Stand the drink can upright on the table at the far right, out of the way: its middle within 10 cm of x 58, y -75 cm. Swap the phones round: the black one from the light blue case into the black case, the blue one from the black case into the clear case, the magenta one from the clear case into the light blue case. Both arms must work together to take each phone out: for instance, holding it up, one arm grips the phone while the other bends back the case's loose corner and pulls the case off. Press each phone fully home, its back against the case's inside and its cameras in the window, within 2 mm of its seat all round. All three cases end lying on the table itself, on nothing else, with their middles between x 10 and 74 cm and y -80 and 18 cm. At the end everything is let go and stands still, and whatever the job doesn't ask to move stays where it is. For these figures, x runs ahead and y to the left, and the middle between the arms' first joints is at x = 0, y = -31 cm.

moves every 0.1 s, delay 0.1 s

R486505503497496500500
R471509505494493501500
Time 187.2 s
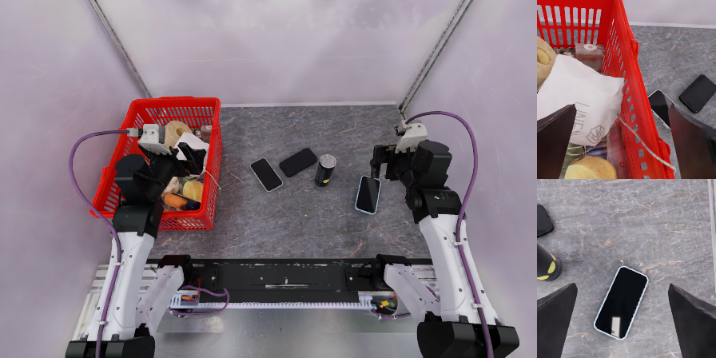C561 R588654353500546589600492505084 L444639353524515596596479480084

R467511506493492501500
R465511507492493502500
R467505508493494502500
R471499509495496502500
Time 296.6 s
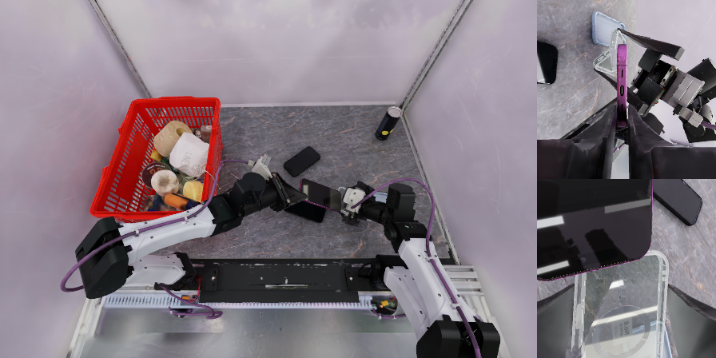C561 R559689336431547555538459583079 L524662327578535551544411493008

R503492525492492494490 L498516493498485495494
R505494525492493494490 L496521493497482493494
R508498527490494493490 L493520498497478492494
R510503527489494492490 L492516503498476490494
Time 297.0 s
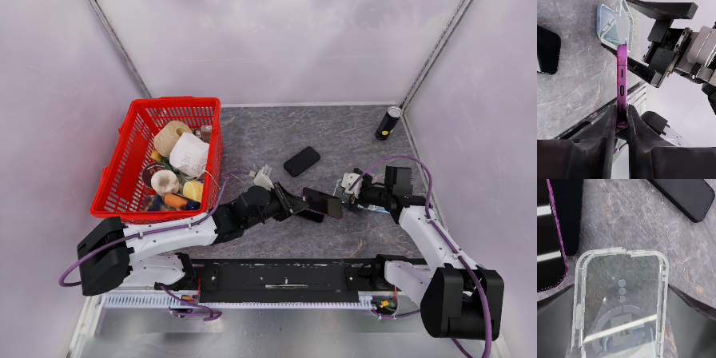C561 R561689344432557546531466589079 L526667321576536555544410497008

R510506527487494492490 L493512505499474489494
R511507526487494492490 L492515505499474489494
R511508525486493493490 L492514508498479492494
R512510524486493493490 L490511511499483495494
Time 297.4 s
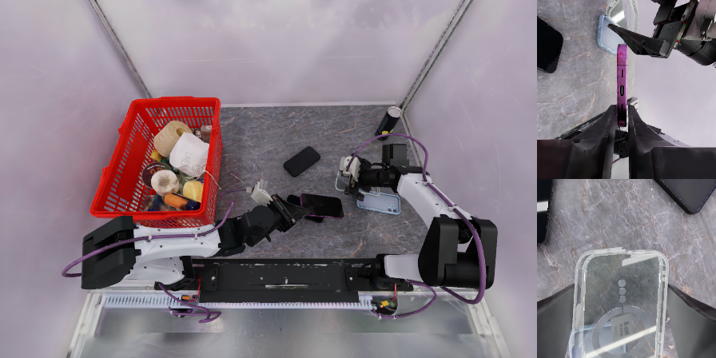C561 R565690355435567536524473593079 L526670318569531566538408504008

R512512522485492493490 L490505513499488496493
R512514520484492494490 L490504511500490497493
R512515517483491495490 L492507508499493498494
R512516515482491495490 L492508507499494499494
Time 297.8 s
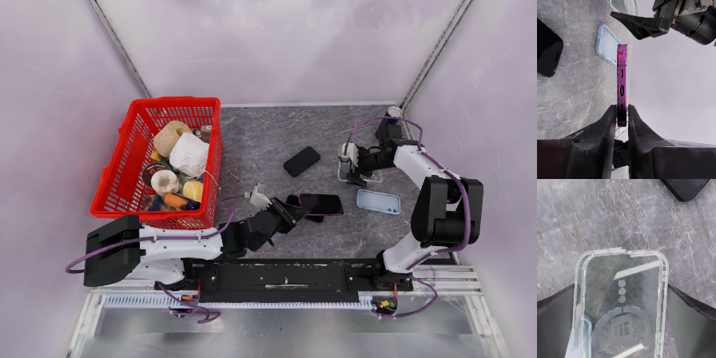C561 R569694366438575525516481597079 L526670319565529571534406507008

R511518511482490496490 L493508505499495500494
R510518507482490497490 L495508504499497500493
R506513498485492498490 L497505502
R504513492487494499490 L499503501
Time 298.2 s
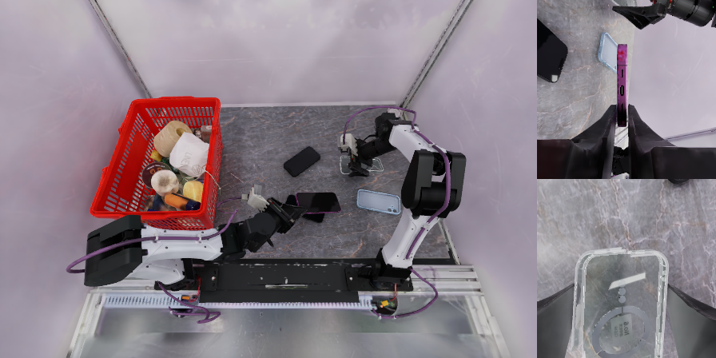C561 R573700376441580512507491599079 L524672320562529573533406509008

R501513488488496500490
R500513492490497501490
R500514494492498501490
R499512492493499501490
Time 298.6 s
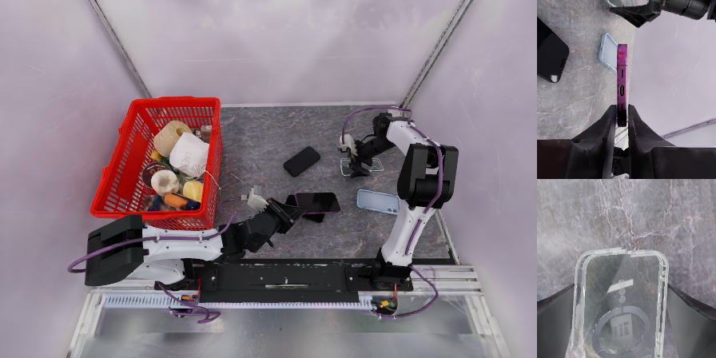C561 R575704376443582504503497600079 L524672320562529573532406509008

R498509492494499501490
R497509493495499502490
R497512493495499502490
R497514492495500502490
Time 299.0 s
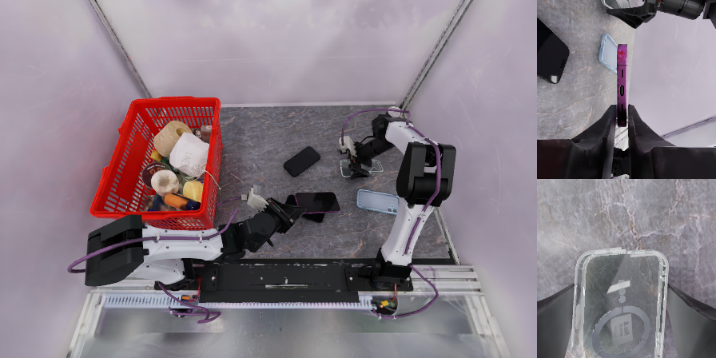C561 R575706375443582502503499600079 L524672321561529574532406509008

R497513492495500502490
R497511490495500502490
R497509490494500502490
R497508489494500502490
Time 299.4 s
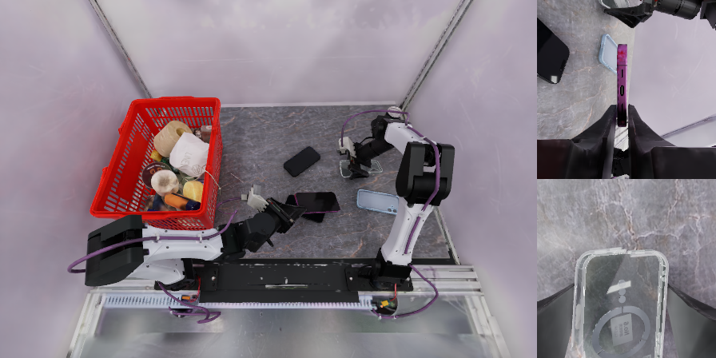C561 R575708376443582503502498600079 L524672321561529574532406509008

R497507489493500502490
R497507489493500502490
R497506490494500502490
R497503491495500502490
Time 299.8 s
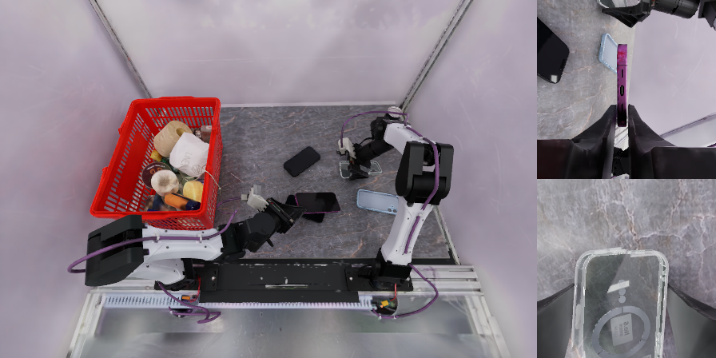C561 R575709376443582502502500600079 L524672321562529573532406509008

R497499494497500502490
R498498495
R498498498
R498498499
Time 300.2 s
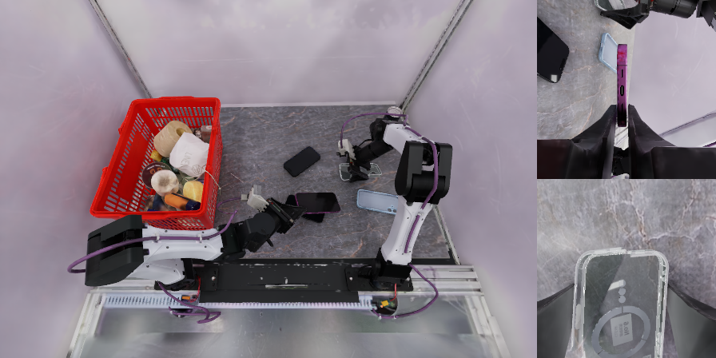C561 R575710374443582499502503600079 L524672321562529573532406509008

R498498500
R497499501
R498499501
R499499501
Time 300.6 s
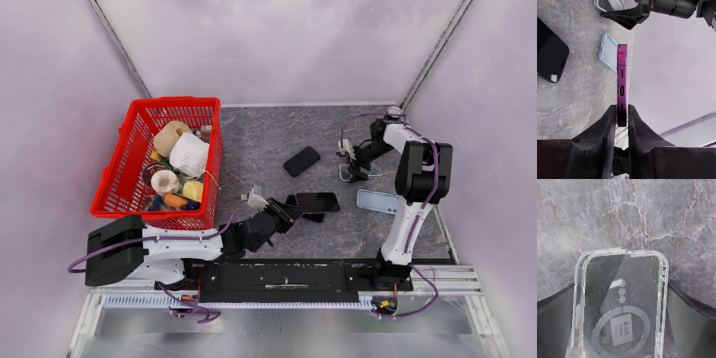C561 R575710373442581498502504600079 L524672321562529573532406509008

hold
hold
hold
R500500501501500500514
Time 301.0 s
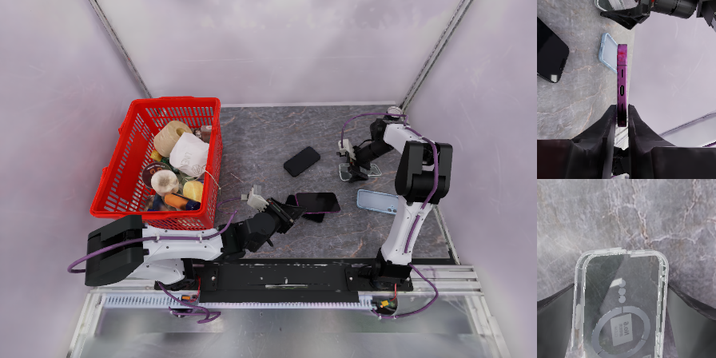C561 R574710373441581499502504600079 L524672321562529573532406509008

R500500501501500499506
R500500501501500499506
hold
R500499502
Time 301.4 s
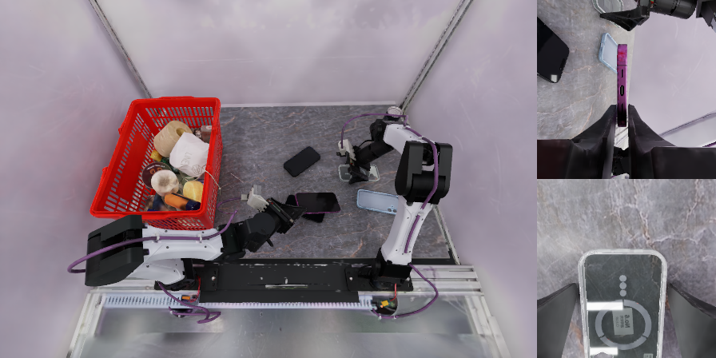C561 R574710373441581498502504600083 L524672321562529573532406509008

R500499502
R500498502
R500498501
R500492502502500499500
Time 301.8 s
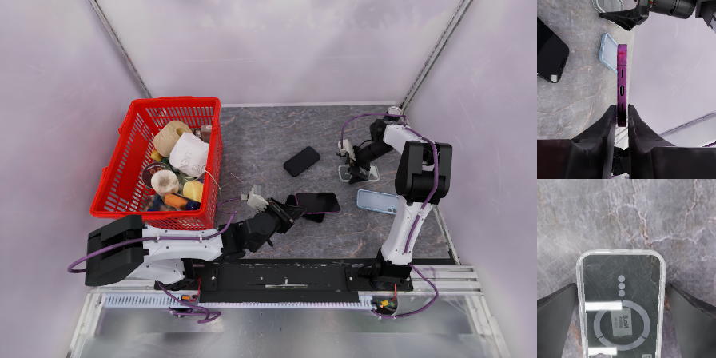C561 R574710373441581499502503600084 L524672321562529573532406509008

R500486503503500499500
R500481504505500499500
R500475505507500499500
R500467504509500499500
R499462502510500499500
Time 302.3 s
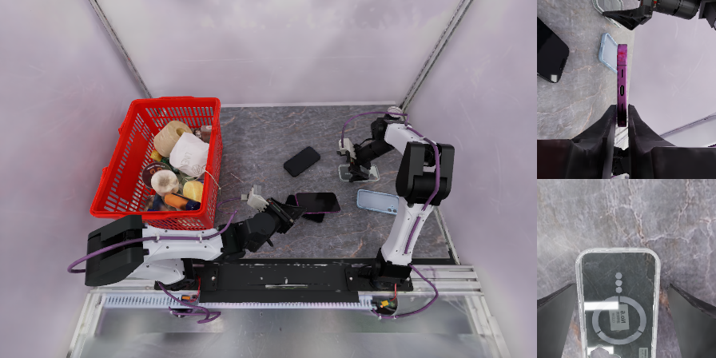C561 R574707374442581502502500600084 L524672321562529573532406509008

R497457494510499500500
R495454486509499501500
R491450471506497503500
R486448459504496505500
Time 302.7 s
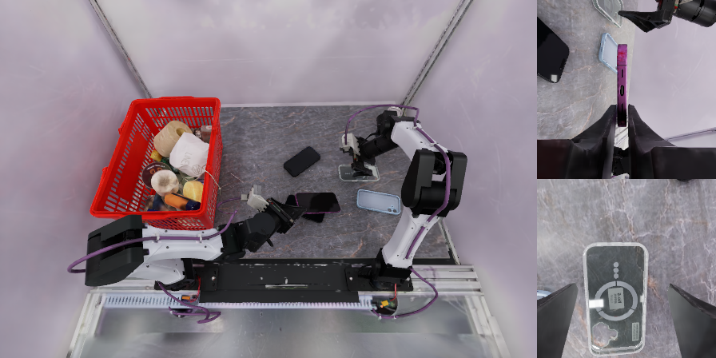C561 R574695373443581510502489599084 L524672321562529573532406509008

R480448450502495507500
R476451445501494508500
R470456444500493509500
R465461443499492510500
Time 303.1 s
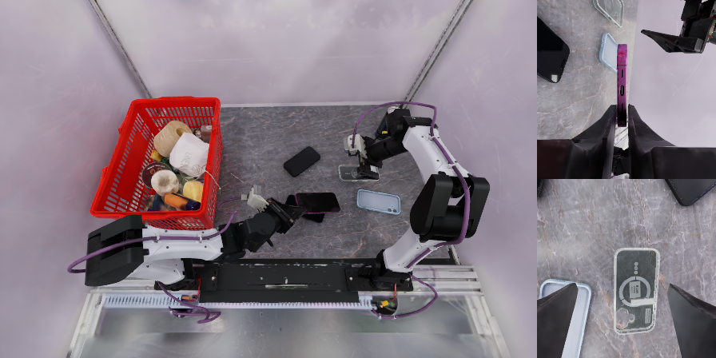C561 R571679361439578514500482598084 L524672321562529573533406509008

R462470447497492510500
R463477451497492510500
R466482457496493509500
R465488460496494509500
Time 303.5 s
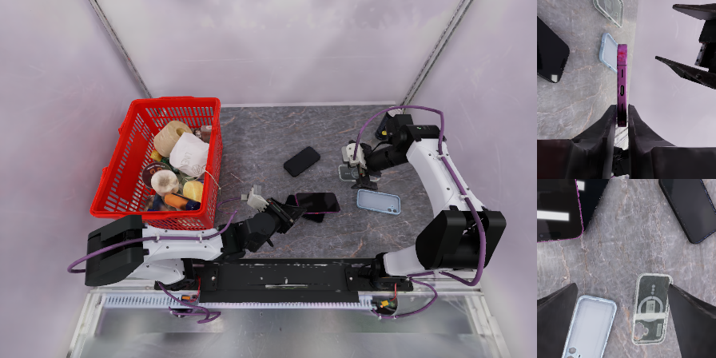C561 R561669347433573510492479598084 L524672321562529573533406509008

R463491464496495509500
R464494467496496509500
R473494479497498507500
R477496487498499507500
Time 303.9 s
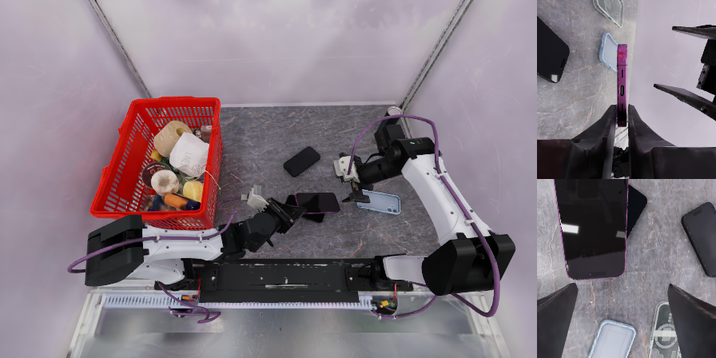C561 R551667334428570503486481597084 L524672321562529573533406509008

R478499492498499506500
R478501491498499506500
R479499493499498505500
R482497495500499505500
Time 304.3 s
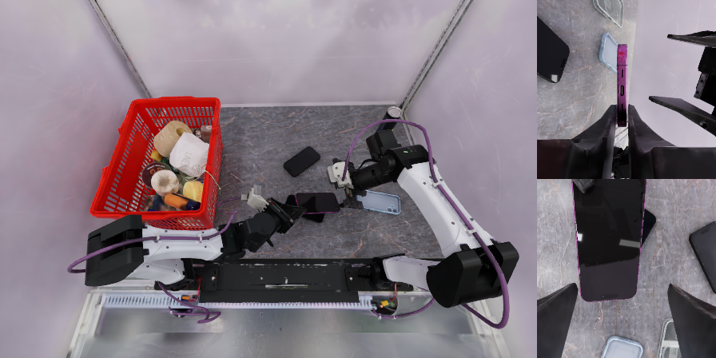C561 R545668330426567501485482597084 L524672321562529573533406509008

R485497497500500505500
R486498497499500504500
R487498497499500504500
R487498497499499504500
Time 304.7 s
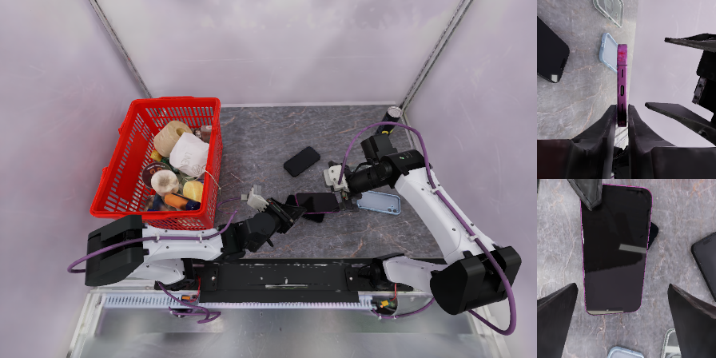C561 R542668329425566500484482597084 L524672321562529573533406509008

R488498497500499504500
R490498498500499503500
R492497500500500503500
R494497501
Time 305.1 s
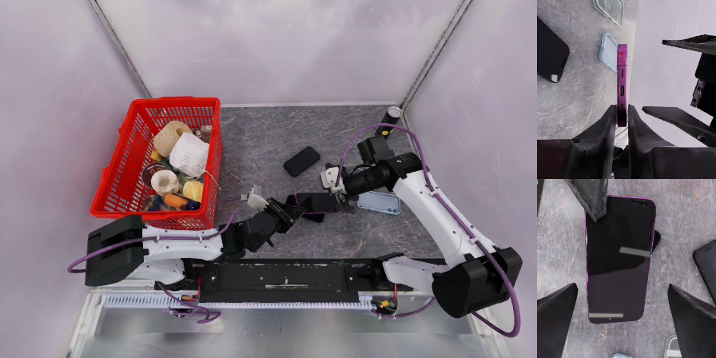C561 R540668327424565499483482597084 L524672321562529573533406509008

R495497501
R495497501
R495497501
R496498501
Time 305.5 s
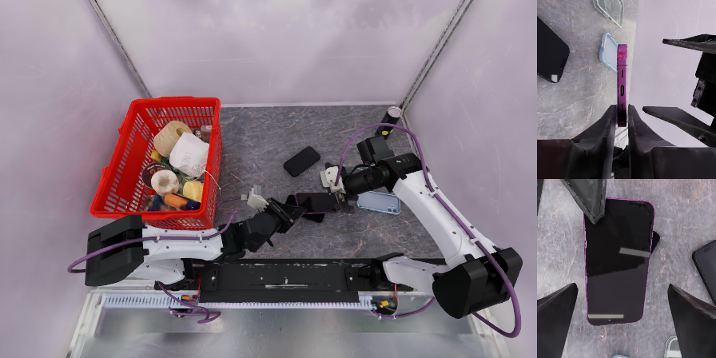C561 R539668328423564499484482597084 L524672321562529573533406509008

R497498501
R498499500
hold
hold
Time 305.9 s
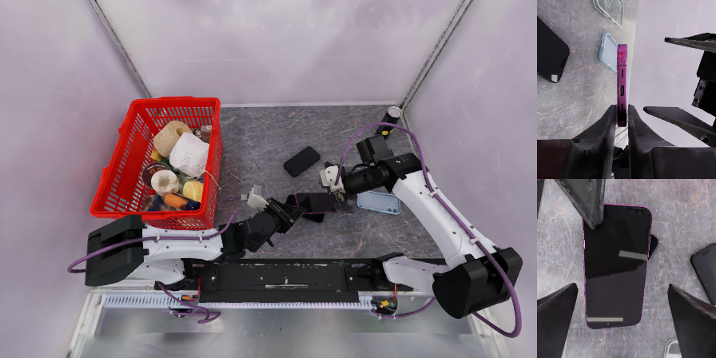C561 R538667328422563499484482597084 L524672321562529573533406509008

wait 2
R498509500496498498500
R495516499493497497500
R494519499492497497500
R495518499491498497500
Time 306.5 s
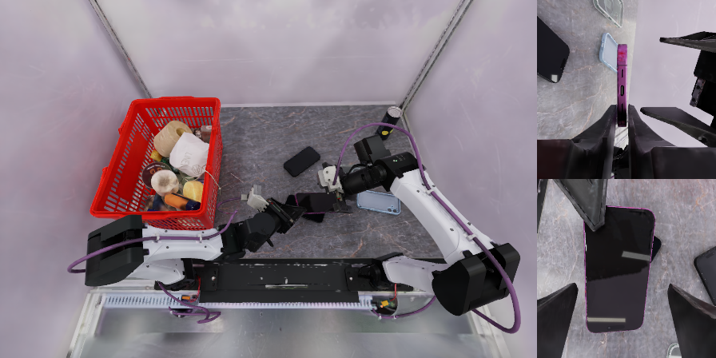C561 R537669327423563496483485597084 L524672321562529573533406509008

R497515500492499497500
R498513500493500497500
R498512500493500497500
R498511500493500498500
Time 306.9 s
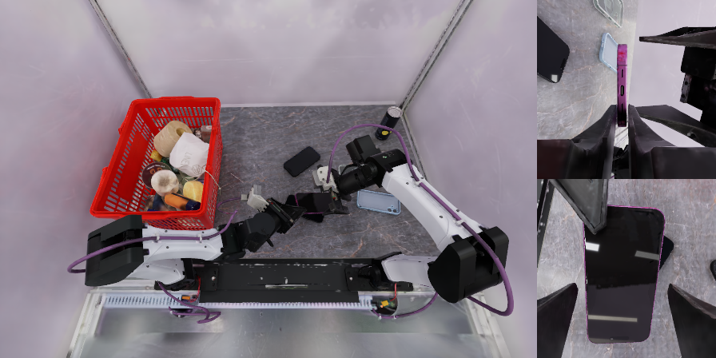C561 R536673327424565490481492598084 L524672321562529573533406509008

R498511501493501497500
R498510501494501498500
R497509501494500498500
R498509502494500498500
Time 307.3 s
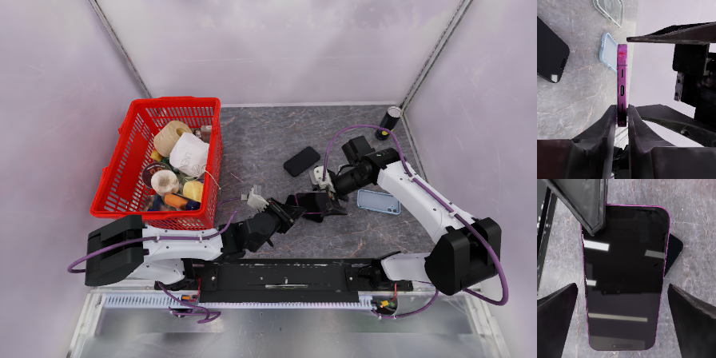C561 R535676327425565487481498598084 L524672321562529573533406509008

R498508501495500498500
R499504502497500498500
hold
R500499502
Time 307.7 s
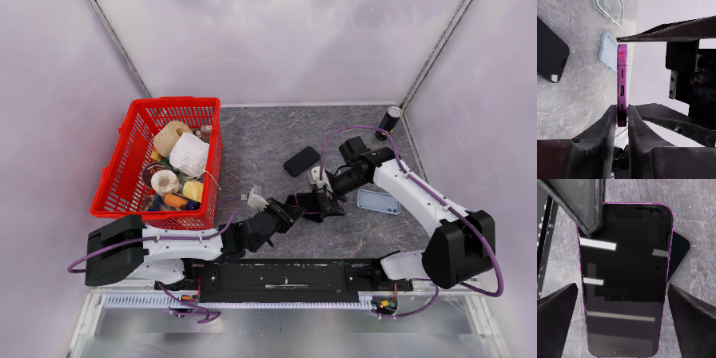C561 R535678326426566484481503598084 L524672321562529573533406509008

R500499502
R500499502
R500499502
R500499503
R500499502
hold
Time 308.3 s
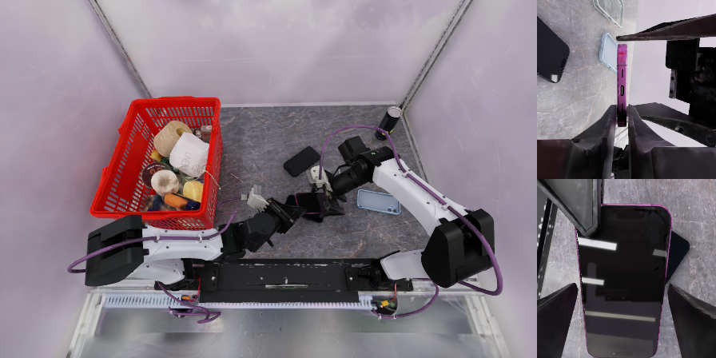C561 R534678327426566484481503598084 L524672321562529573533406509008

hold
R502501499
R502501500
hold
hold
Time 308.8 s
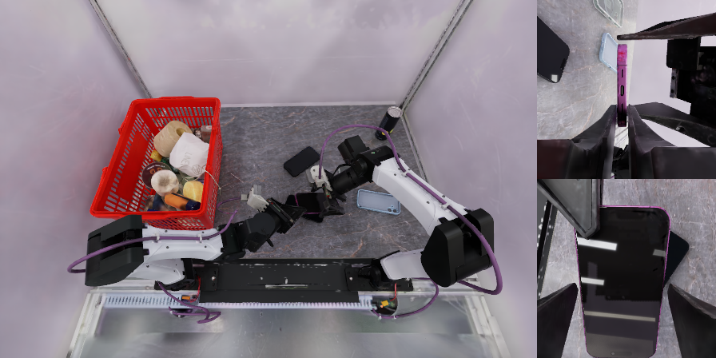C561 R534678327426566483481503598084 L524672321562529573533406509008

hold
hold
R501500500500500500460
R500500500500500500460
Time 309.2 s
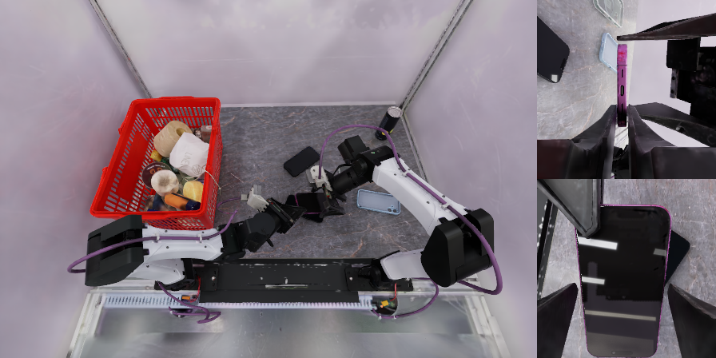C561 R534678327427566483481504598078 L524672321562529573533406509008

R500500500500500500460
R500500500500500500460
R500500500500500500460
R500500500500500500460
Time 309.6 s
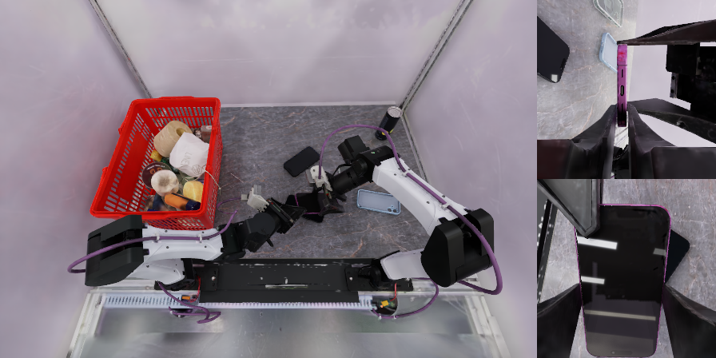C561 R534678327427566483481503598072 L524672321562529573533406509008

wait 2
L499500499501500500540
L499499498501500500540
L493501492501501500535
L487504485500502501500
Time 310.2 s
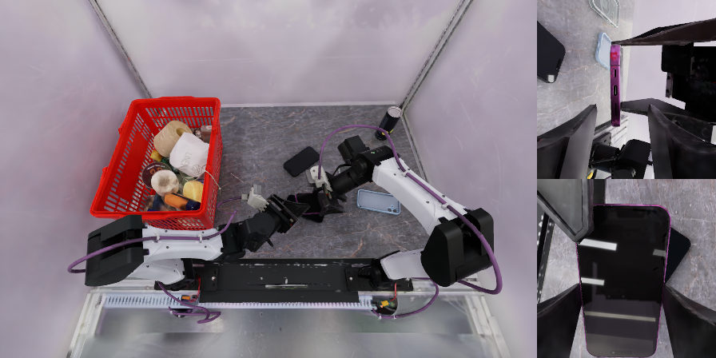C561 R535678327427567483481504598072 L524671321562527573531405509046

R512503503501501501490 L481503478501504500500
R525508506501502500490 L476506474501505501500
R538513508501504497490 L481511479501505503500
R544517507501506495490 L488515487500503504500
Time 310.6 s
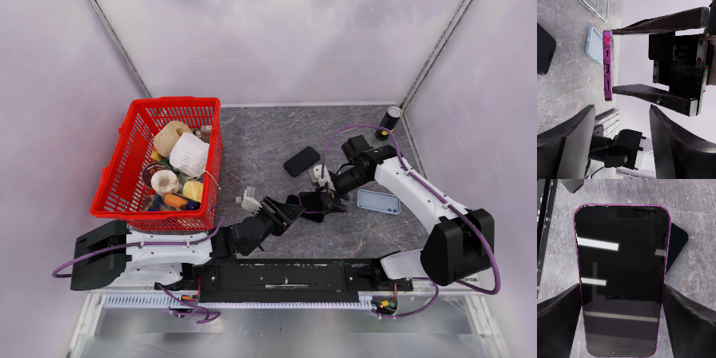C561 R539679329427567486483503599072 L520666317566522572525403506048

R545520504501506493490 L493520493500502507500
R534518499501503494490 L495523494499501508500
R535519498500504493490 L495523494499501508500
R536519499501504493490 L495523494499501508500
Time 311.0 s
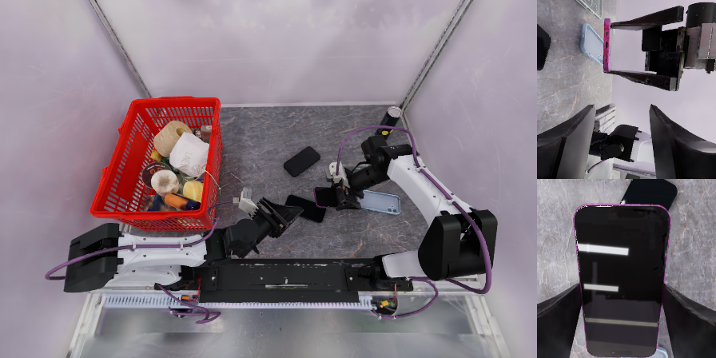C561 R551682333430571494491500600072 L519665315567520572523403505048

R544522501500507492490 L495521494499501507500
R536519499500505493490 L496516497499501506500
R536520498499505493490 L498510498500500504500
R537521498499505492490 L499504500
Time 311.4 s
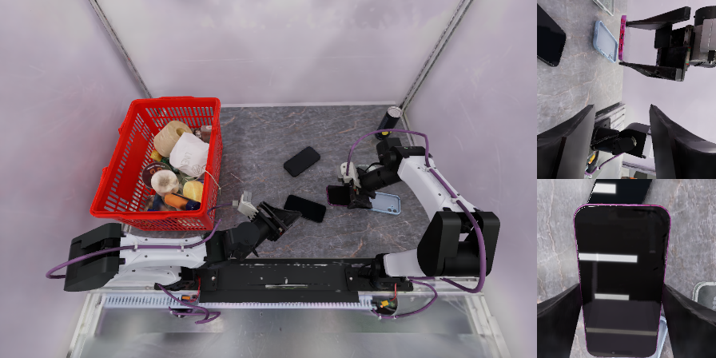C561 R562686336435576501499497600072 L518670314566524571528404506048

R543523500499507492490 L499502500
R535520498499505493490
R535520499500504493490
R536521501501505492490
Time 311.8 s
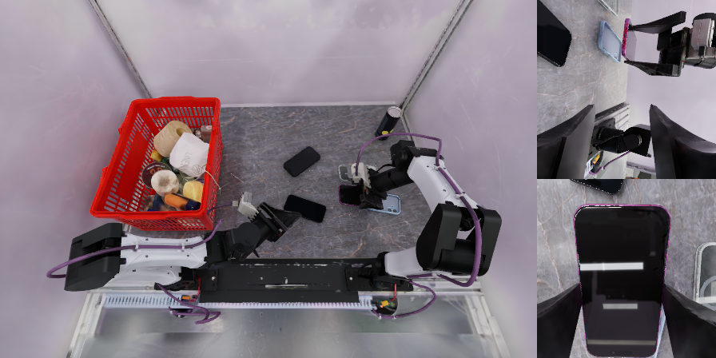C561 R573689338440580506507497600072 L518671314566525571530405506048

R543523503502507491490
R535521502501505492490
R534520503501505493490
R532519503501504493490
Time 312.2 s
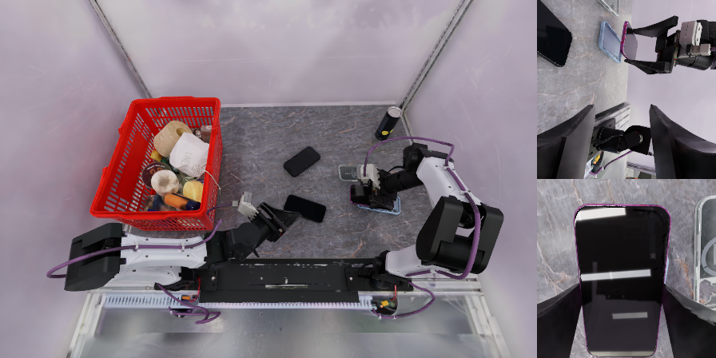C561 R584693340446584512514495599072 L518671314566525571530405506048

R533518502501505494490
R530517502501504494490
R524514501501503495490
R516511500501502496490
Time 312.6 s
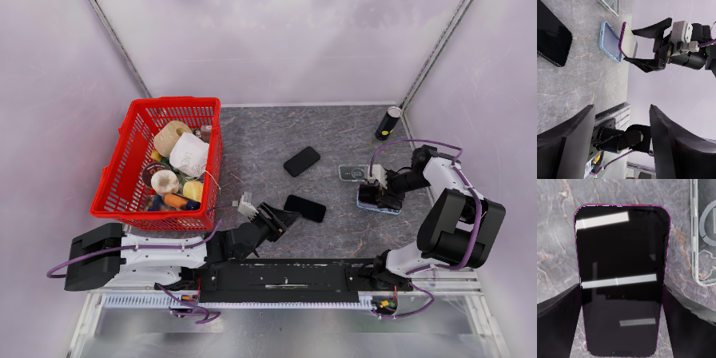C561 R593697341451586516519493598072 L518671314566525571530405506048

R511512499499501497490
R508514498498500498490
R508516497496500499490
R508515497496501500490
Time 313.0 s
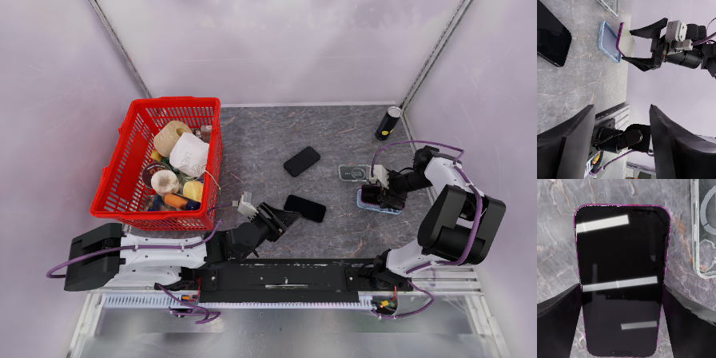C561 R596699342453587515520494598072 L517671314566525571530405506048

R508513498497501500490
R508511499498501499490
R508509500
R507506500
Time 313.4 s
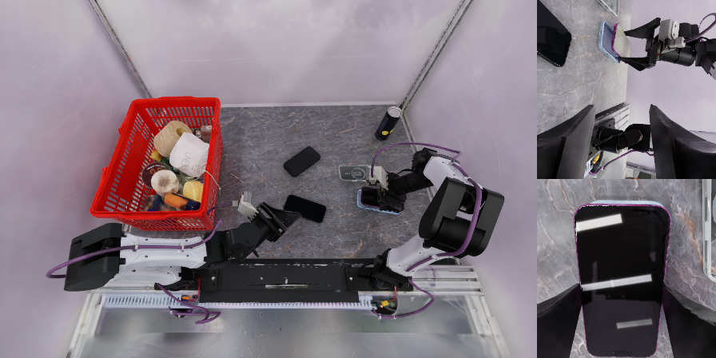C561 R597703342452587512521497598072 L517671314566525571530405506048

R506504500
R505503499
R505503499
R505503498
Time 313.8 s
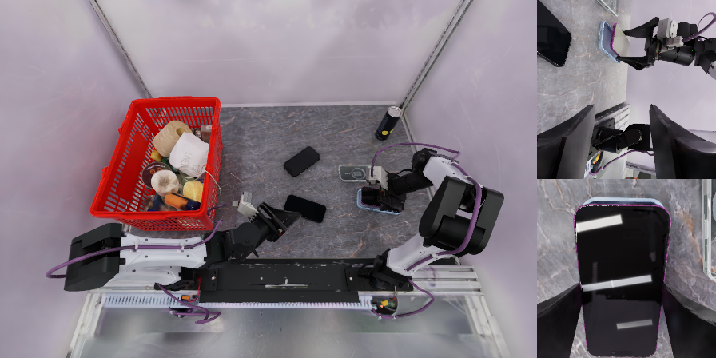C561 R597704342453587513521497598072 L517671314566525571530405506048

R505503498
R504503498
R502502498
R500502497
R499502497
